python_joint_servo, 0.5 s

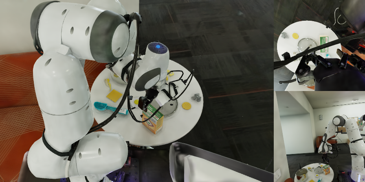R joints 6 14 -34 -149 21 159 -89, 372 -228 170, 0 0 -100, -65 76 0, 88. Camera -302 -147 1125, 62 -1 -78, -2 -100 0
arm.servo_j([0.104, 0.244, -0.593, -2.593, 0.373, 2.776, -1.553])
arm.gripper.move(0.088)

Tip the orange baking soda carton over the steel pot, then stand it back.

arm.servo_j([0.046, 0.268, -0.539, -2.598, 0.436, 2.812, -1.650])
